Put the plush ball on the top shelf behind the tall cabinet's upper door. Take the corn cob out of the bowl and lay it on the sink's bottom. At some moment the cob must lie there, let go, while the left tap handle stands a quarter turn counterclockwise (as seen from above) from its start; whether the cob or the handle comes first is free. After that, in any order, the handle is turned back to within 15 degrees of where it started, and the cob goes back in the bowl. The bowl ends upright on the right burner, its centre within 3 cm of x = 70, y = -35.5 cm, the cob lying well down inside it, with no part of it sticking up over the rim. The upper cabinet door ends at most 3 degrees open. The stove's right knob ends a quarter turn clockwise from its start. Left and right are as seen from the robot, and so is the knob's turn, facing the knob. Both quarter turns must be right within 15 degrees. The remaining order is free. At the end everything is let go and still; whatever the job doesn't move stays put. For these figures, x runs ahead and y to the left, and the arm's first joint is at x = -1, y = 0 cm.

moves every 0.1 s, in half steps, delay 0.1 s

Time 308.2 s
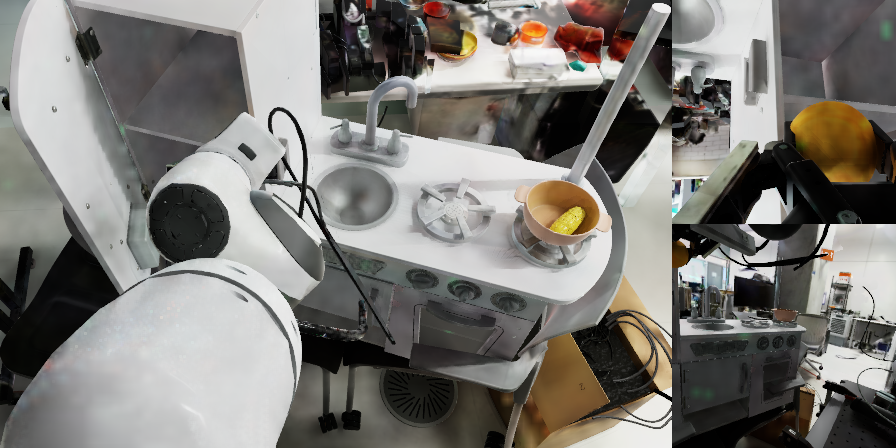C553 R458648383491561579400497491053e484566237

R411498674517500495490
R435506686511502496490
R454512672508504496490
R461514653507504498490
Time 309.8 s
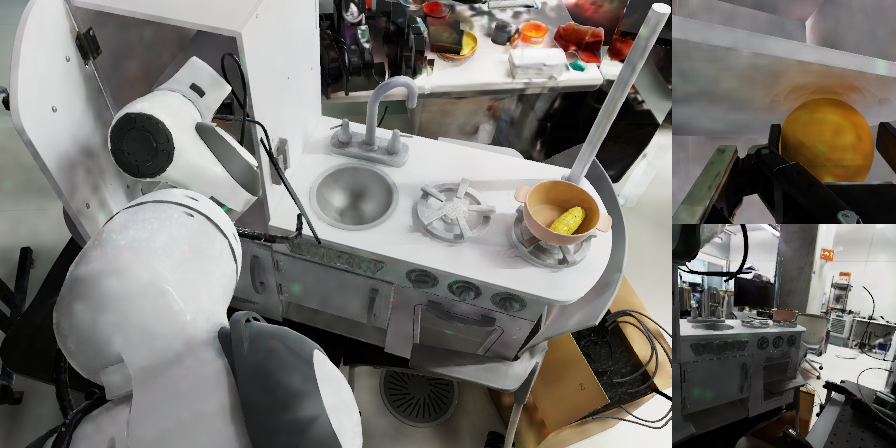C553 R441654420492555583400499491072e476590264

R500490503
R503494500
R504498498
R504500495
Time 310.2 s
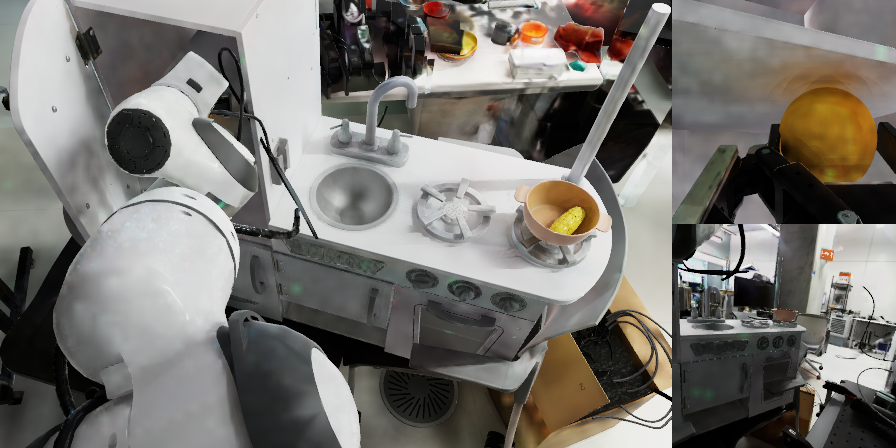C553 R441652421492554583400499491072e476591265

R504500495
R502500497
R502500497
R501500496
R501500496
R501502496
R501502496
R499502494
R499500494
R499500494
R498498496
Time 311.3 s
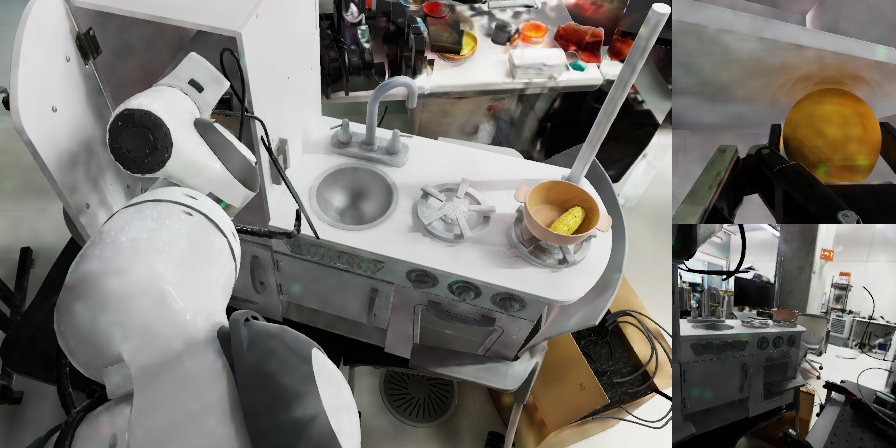C553 R441652421492555583400500491072e476591265

R498498496
R500498497
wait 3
R502490481
R503484464
R504472430
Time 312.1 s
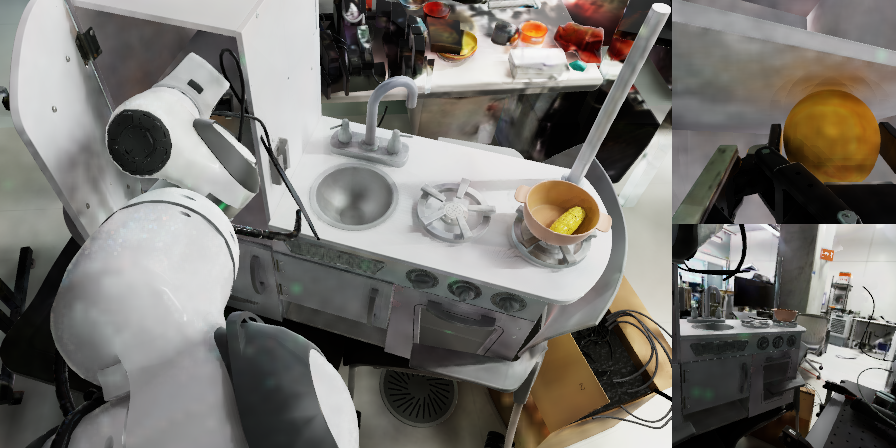C553 R442652420493555583400500491072e476590263

R507462401
R515462367494500501460
R522468342489502501460
R529476314483504502460
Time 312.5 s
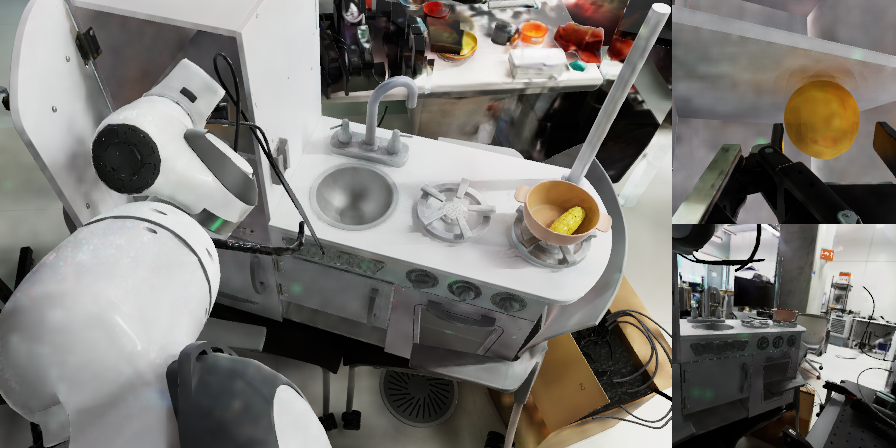C553 R443647409494554584400501492064e473582253

R531480295479504504460
R519484298479506504460
R506494334479506504460
R493496354480508502468
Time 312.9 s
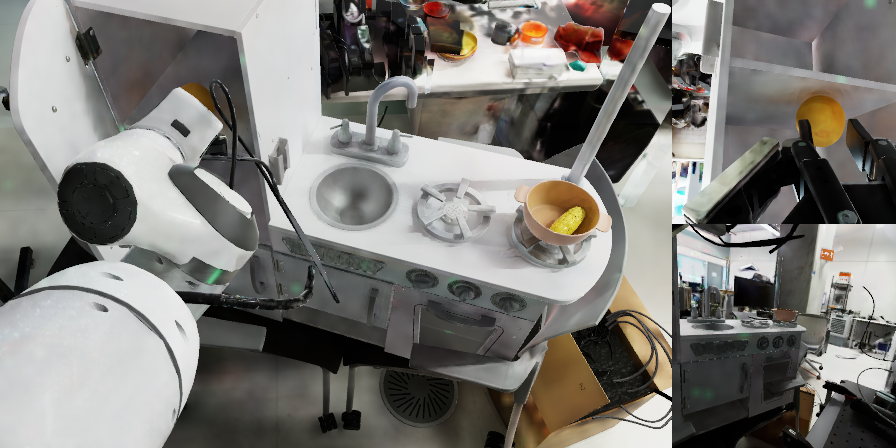C553 R447642384497559580400501495027e474568232

R488494389486508502477
R476480395490510500486
R470472415494510501495
R456458404494516501500
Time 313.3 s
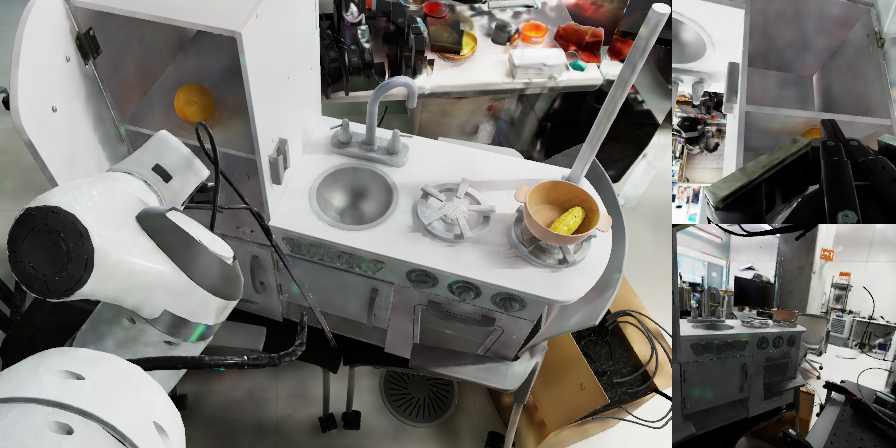C553 R447643364500566575400500500000e478562217

R460454425498514499500
R442442406498520499500
R428430388500528500500
R401422409504540498500
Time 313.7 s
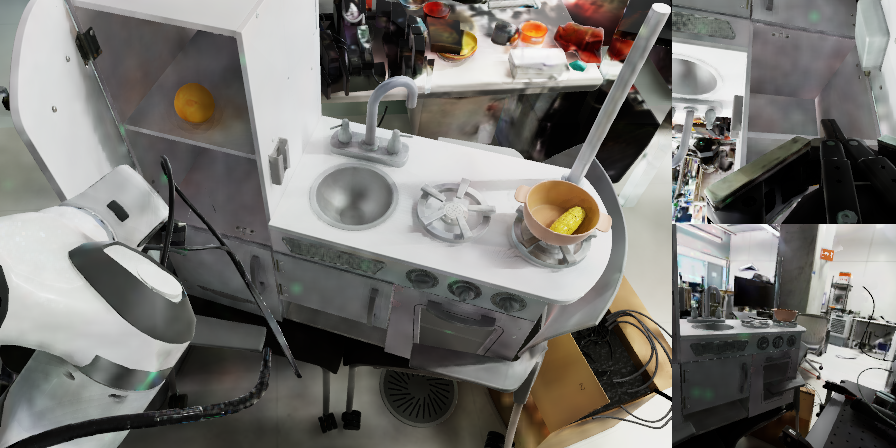C553 R441644348505572569400499508000e480560205

R377414439508548496500
R362416498515556494500
R351424543515558494500
R354440581515560494500
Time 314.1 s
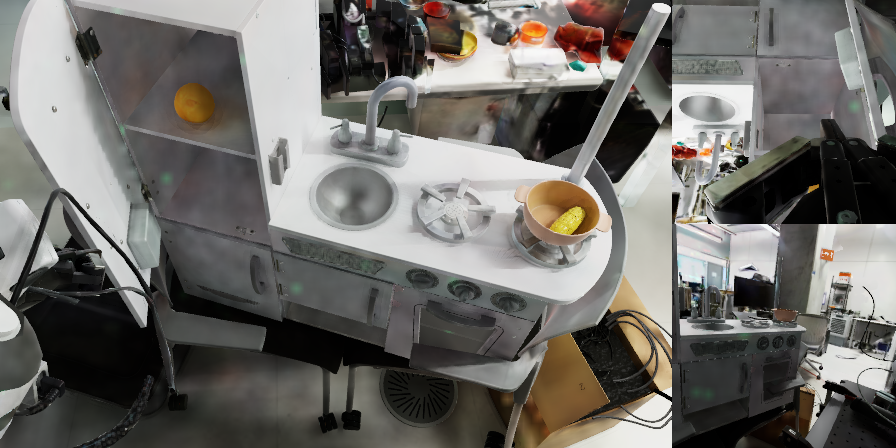C553 R425640336519575563404500529000e472565197

R361452599513560493500
R396466616512558491500
R424480626510558490500
R451492617509548489500
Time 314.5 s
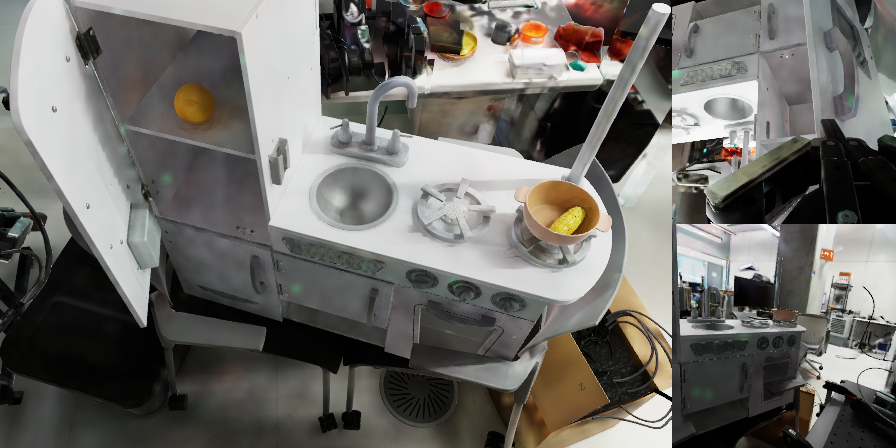C553 R410634346537574556417499556000e454578209

R466500605507538491500
R469504572506524492500
R467506542507512495500
R464504520507504495500
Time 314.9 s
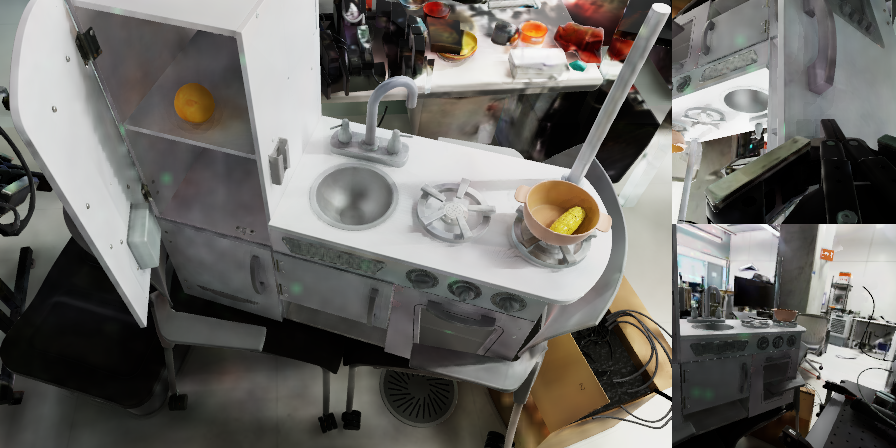C553 R410633359549573548430500571000e445591227

R464504507505502497500
R466504504
R472506506
R476504511
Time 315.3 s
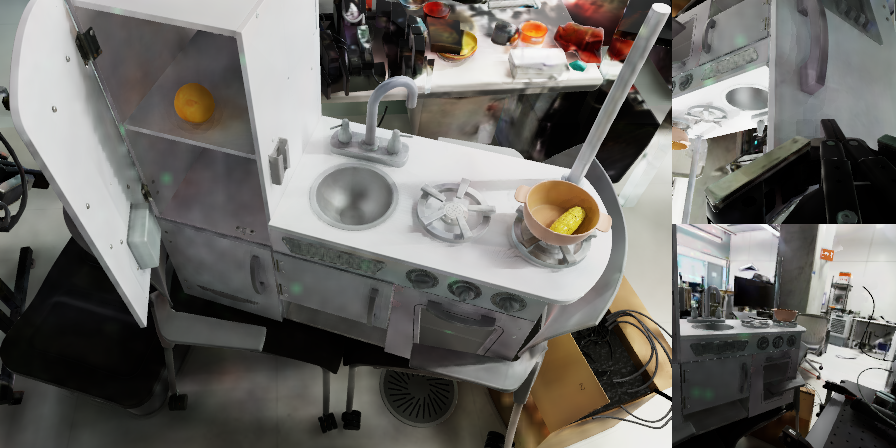C553 R408634359551572548431501572000e444595230

R479498511
R479492507
R484488500
R488488496
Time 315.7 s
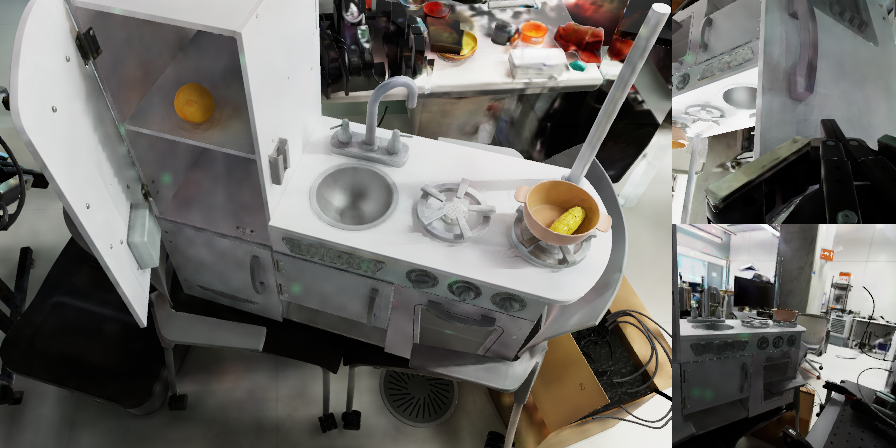C553 R407635361552570548431501573000e443597232

R495492496
R501498496
R504500498
R506502499
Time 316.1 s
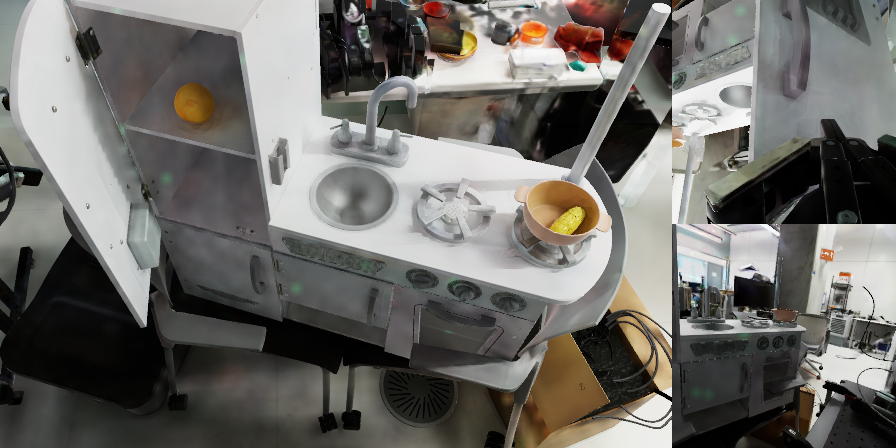C553 R405634361551570550431500572000e443598233

R504502498
R504502498
R502502497
R502502497
R501502496
R501500496
R501500496
R498500496
R498500496
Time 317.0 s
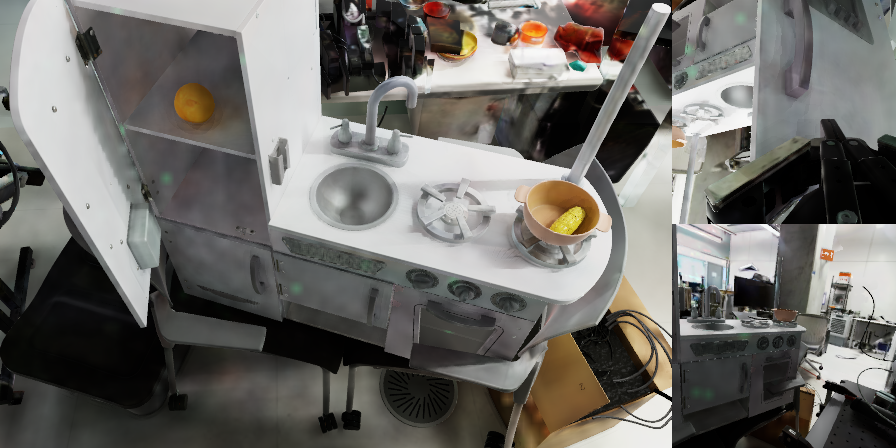C553 R406634361551570549431500572000e443597233

R497500498
hold
hold
hold
